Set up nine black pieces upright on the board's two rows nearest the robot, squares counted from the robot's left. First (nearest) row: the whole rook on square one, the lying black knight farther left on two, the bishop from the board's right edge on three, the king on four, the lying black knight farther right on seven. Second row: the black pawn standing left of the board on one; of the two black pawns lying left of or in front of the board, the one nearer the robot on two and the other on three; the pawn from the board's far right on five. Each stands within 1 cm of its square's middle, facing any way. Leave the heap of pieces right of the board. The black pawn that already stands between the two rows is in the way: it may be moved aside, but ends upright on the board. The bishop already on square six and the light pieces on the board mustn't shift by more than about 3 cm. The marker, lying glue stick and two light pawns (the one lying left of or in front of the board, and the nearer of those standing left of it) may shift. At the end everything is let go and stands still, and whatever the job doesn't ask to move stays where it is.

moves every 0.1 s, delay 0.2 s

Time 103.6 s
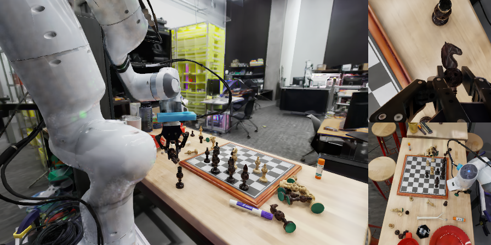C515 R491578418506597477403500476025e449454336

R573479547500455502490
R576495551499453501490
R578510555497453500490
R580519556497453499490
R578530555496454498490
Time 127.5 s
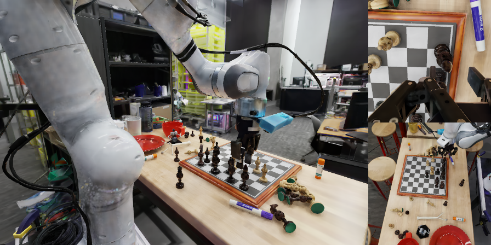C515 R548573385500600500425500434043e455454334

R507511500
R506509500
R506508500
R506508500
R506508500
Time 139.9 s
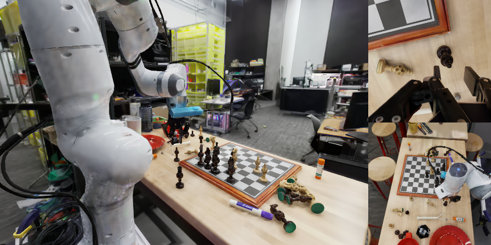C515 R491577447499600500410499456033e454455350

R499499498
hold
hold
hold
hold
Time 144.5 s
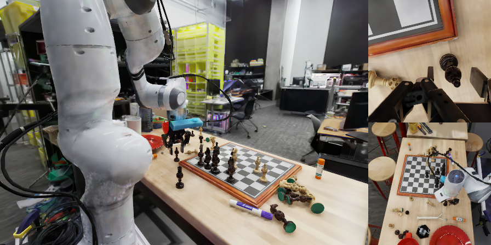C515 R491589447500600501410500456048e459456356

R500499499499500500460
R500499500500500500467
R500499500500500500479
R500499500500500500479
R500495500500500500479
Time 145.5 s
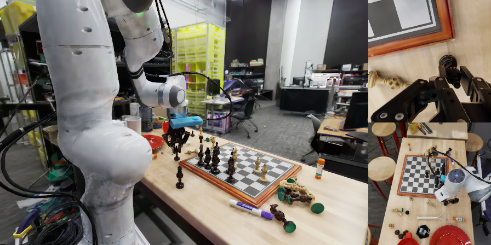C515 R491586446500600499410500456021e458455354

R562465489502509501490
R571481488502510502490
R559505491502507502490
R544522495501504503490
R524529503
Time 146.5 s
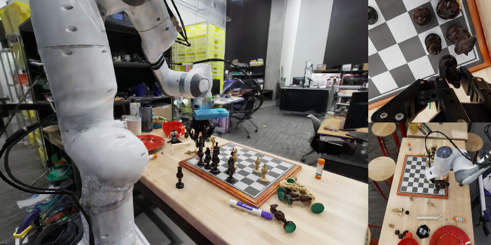C515 R517577439500600499404500472021e460455352

R504506507
R503506505
R501504503
R499502502
R498500501
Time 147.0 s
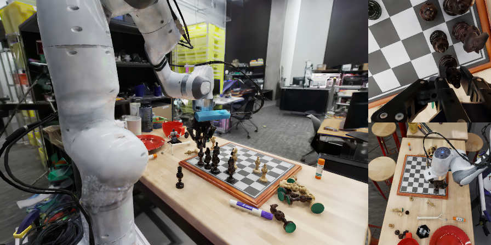C515 R519579441500600500405500470021e462455354

R498499501
R498498500
R499498499
hold
R500499499
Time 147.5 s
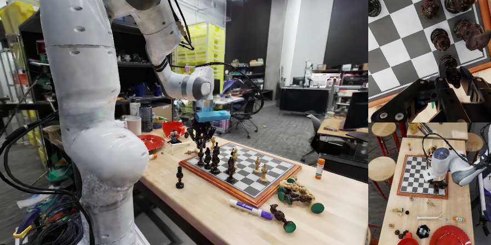C515 R519579442500600501405500469021e463456355

R499499499
hold
R499499499
R499499499
R499499499
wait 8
R499500498
R499500499
hold
hold
hold
R499502500
R499504500
R499508500
R500511501
R500513502
R501514503
R501513504
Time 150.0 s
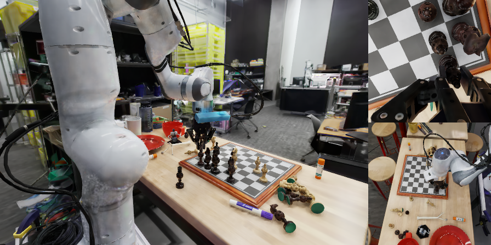C515 R518580441500600500405500469021e463456354

R502511505
R502510506
R503509507
R503508507
R503508507
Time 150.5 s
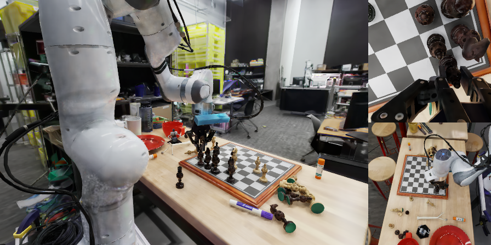C515 R518582440500600501405500470021e463456354

R503508507
R502507506
R502505505
R502501505
R502499504
hold
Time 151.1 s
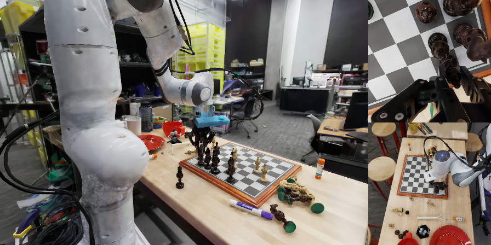C515 R518584441499600501405500470021e464456356

hold
R500499498
R499499498
R500499497
R500499497
R500499497
R500499497
R500499497
R500499497
R500499497
R500499498
R500499498
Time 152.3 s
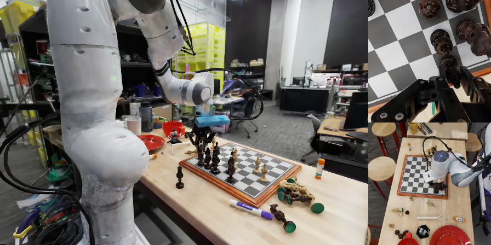C515 R518584442499600501405500470021e465456357

R500499498
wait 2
R500499499500501499528
R500499499500501499528
R500498499500500499528
R499498500500500500520
R499494500500500500508
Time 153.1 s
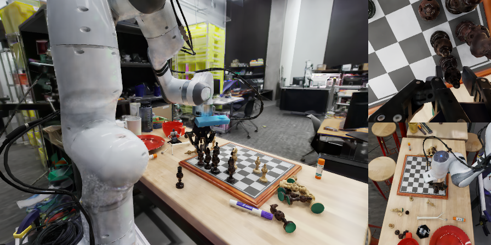C515 R519584442500600500405500470034e465456357

R499490500
R499476499
R498462498500500499500
R492446489496498498500
R485436480493497496500
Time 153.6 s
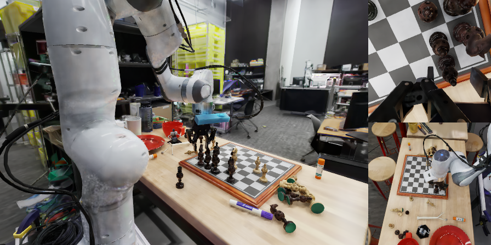C515 R518581441500600499405500470048e462456354

R472445461487495493500
R461458446483494491500
R453478435480493490500
R448493428478492490500
R452509431479492491500
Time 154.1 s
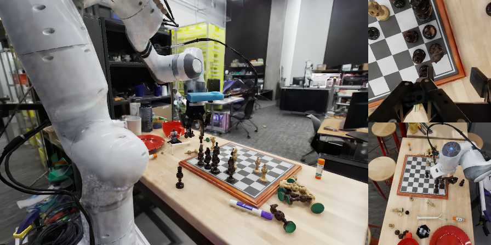C515 R511562428507598483406501466048e449454342

R456519437481493492500
R471528453486494494500
R483533467491495496500
R494529482496496499500
R499523493
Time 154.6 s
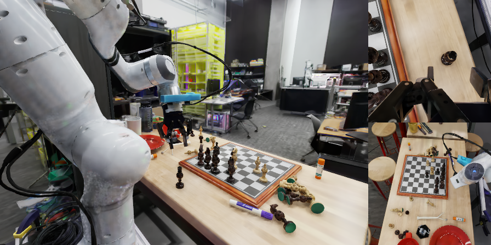C515 R494565403520589458409501459048e436456331

R500514501
R500508506
R500504508
R500503509
R500503509
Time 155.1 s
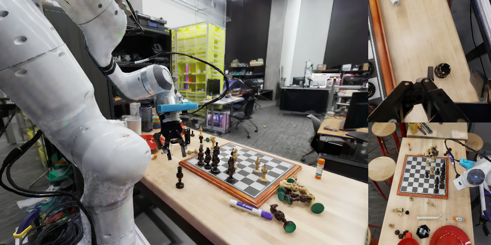C515 R493571397521587455410500457048e436457331

R500503509
R499503507
R499503505
R498503503
R498502502
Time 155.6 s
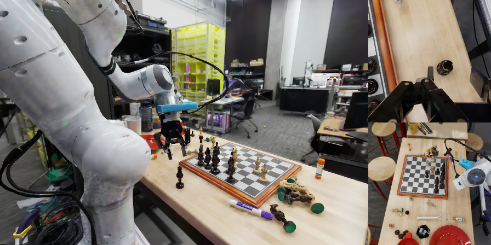C515 R494572399522587457410501457048e436457331

R498502502
R499502501
hold
hold
hold
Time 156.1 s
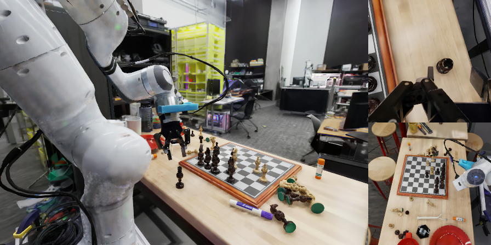C515 R493572399521588457410500456048e437456331

R500498501
R500498501
R500498501
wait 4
R500502498500501500494
R501505496500501500494
R502512492500501500495
R504519489
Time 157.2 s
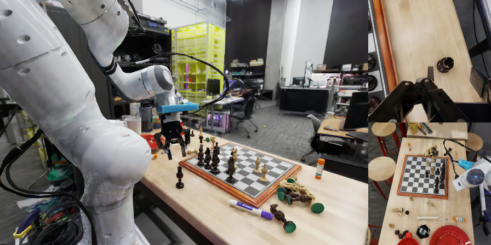C515 R494572400521588457410500456046e437456332

R505524487
R507526486
R507522487
R508518489
R508513492
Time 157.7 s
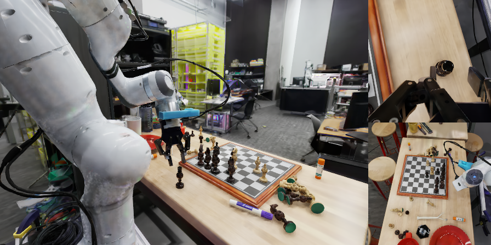C515 R494578397520588457410499456043e438456333

R507509494
R507506495
R506505496
R506504496
R506504496
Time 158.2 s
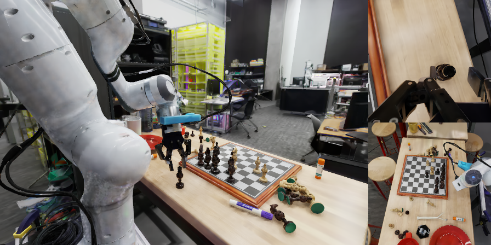C515 R494581396519588457410498456043e439456334

R506504496
R504504496
R502503497
hold
hold
hold
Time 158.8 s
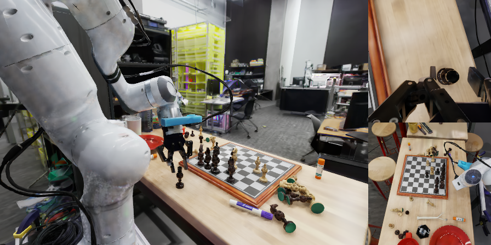C515 R496582394520588457410499456043e439456334

hold
hold
hold
hold
hold
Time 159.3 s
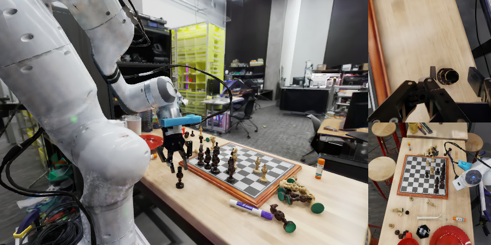C515 R495582394521588457410500456043e438456334

R501499500500500500460
R500499501500500500460
R500498501500500500460
R500498501500500500472
R500498501500500500484
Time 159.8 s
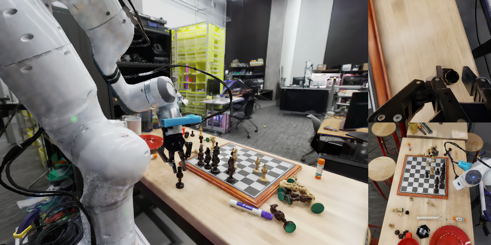C515 R496582394521588457410500457022e438456334

R500498501500500500484
R500493501500500500484
R500489501
R502472504
R503455507
R508433519
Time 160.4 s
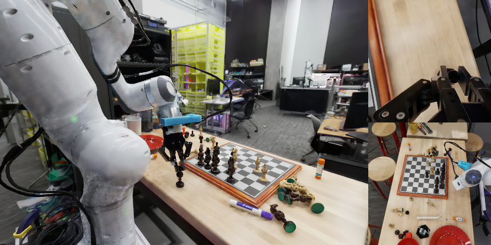C515 R496581395521588457410500457016e438456334

R511418530
R517422546
R522433558
R528456570499500504490
R532477579497501505490
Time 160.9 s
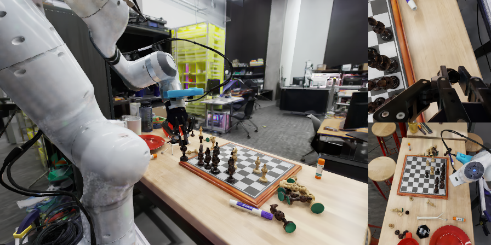C515 R500557406524588458410504457016e438456333

R529498573496501505490
R524511564496502505490
R514518542496502505490
R506518524497501504490
R501510510497501502490
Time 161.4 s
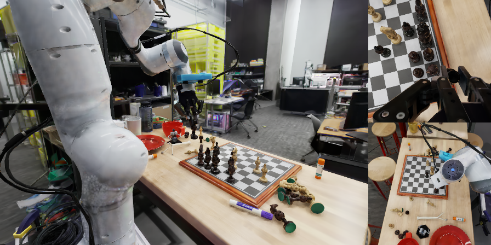C515 R511549430523588459410503457016e452455349

R498502502
R497498500
R496497499
R497497499
R497498498
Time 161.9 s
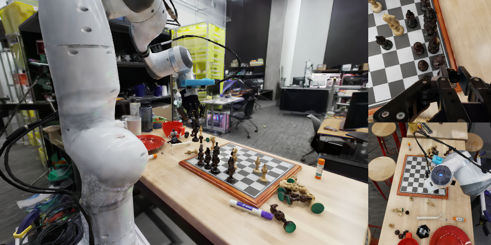C515 R512553434520588457409501458016e459456356

R498498499
hold
hold
hold
hold
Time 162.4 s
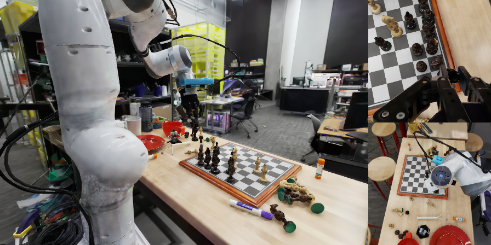C515 R512552434520588456409500458016e459456356

hold
R500505501
R500508501
R500519501
R500528501
R500539501
R499545500
R499546500
R499544500
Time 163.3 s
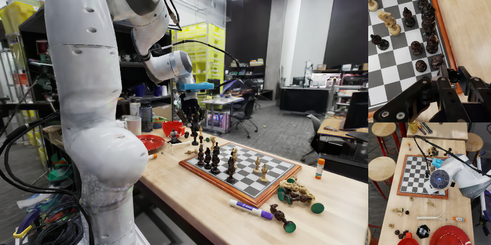C515 R512559434520587455409500458016e461456358

R499538500
R499532500
R499525500
R499520500
R499514500
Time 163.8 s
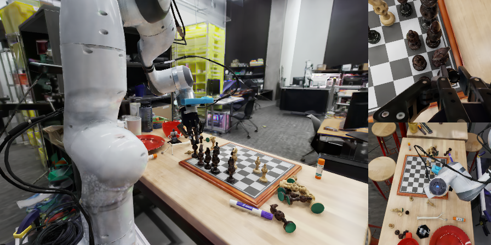C515 R512572434520587455409499458016e465458363

R499511499
R499508499
R499507499
R499506499
R499506499
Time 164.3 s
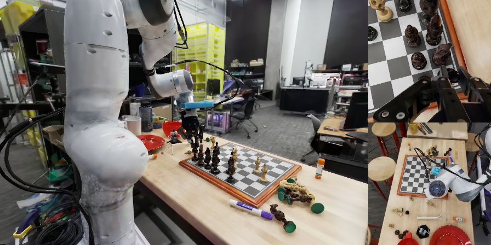C515 R512576434520587455409499458016e467459364

R499506499
R499505499
R499504499
R499502499
hold
hold
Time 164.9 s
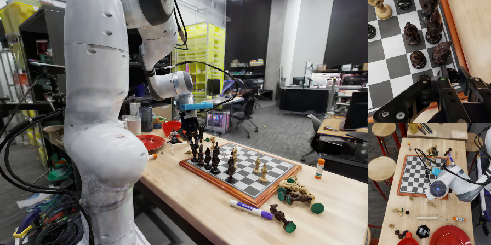C515 R512577434520587456409499458016e467459364

hold
hold
hold
hold
hold
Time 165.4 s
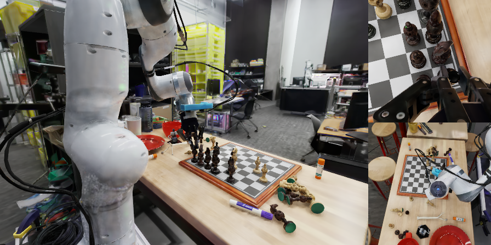C515 R512577434520587456409500458016e467459364

hold
hold
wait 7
R500500500500500500517
R500500500500500500517
R500500500500500500517
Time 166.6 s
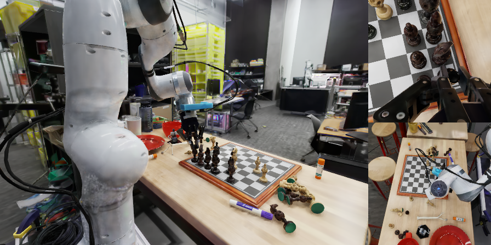C515 R512577434521588456409500458016e466458364

R500500500500500500511
R499496502
R498492504
R497482506
R496473508
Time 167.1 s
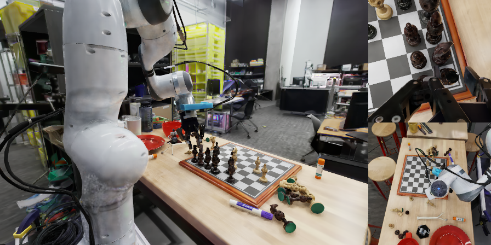C515 R512577434521588456409500458033e466458363

R507461490500503501500
R518454472500504502500
R530451452500506503500
R538450438500507504500
R542459428500508504500
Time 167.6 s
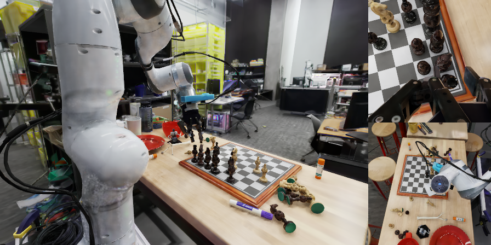C515 R515566431522587456408503460034e462457359

R542468424500508504500
R541481422501508504500
R542489422500507504500
R544501423500507503500
R547510424500506502500
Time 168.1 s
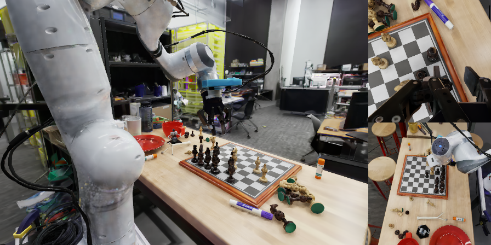C515 R533552404516587453404502471034e454454346

R548524427499505501500
R548534429499505501500
R545547435499505501500
R543556440498504501500
R540563446498504502500
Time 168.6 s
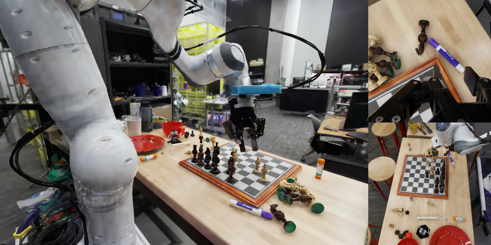C515 R550557375510588453402502482034e454454342

R538565451497503502500
R532557461498503502500
R527549469498503502500
R519535479
R515524486
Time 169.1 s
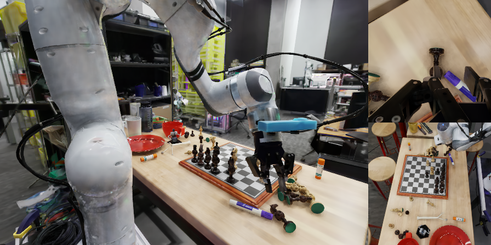C515 R562577355507587452401501487034e465455345

R512513493
R511507496
R510504497
R510504497
R510504497
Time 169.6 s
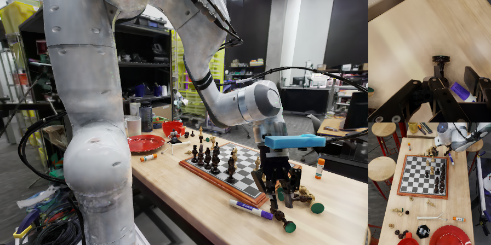C515 R564584351505587452401500488034e472456346

R510504497
R509504498
R507504499
R505503500
R502502501
hold
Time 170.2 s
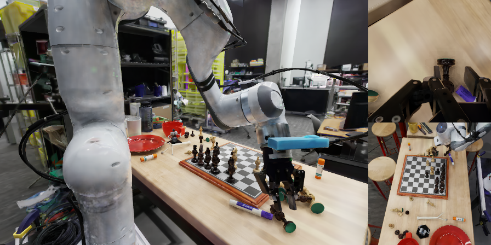C515 R566585350505587451401500489034e474456347

R499498501
R498498500
R498498499
R498498499
R498498499
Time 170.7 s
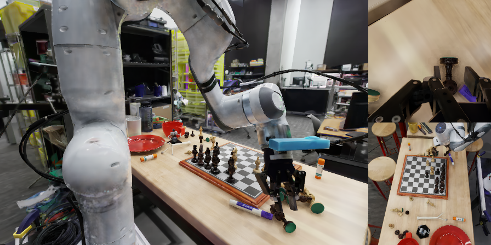C515 R567586350505587450401500489034e475457347

R498498499
R498498500
R498498500
R498498500
R498498499
R498498499
R498498499
R497499499
R497500499
R498500499
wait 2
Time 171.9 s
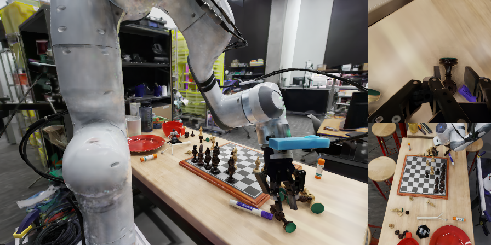C515 R567585350506587451401500489034e475457347

hold
R500503498500500500524
R500506496500500500524
R501513491500500500524
R502520487500500500512
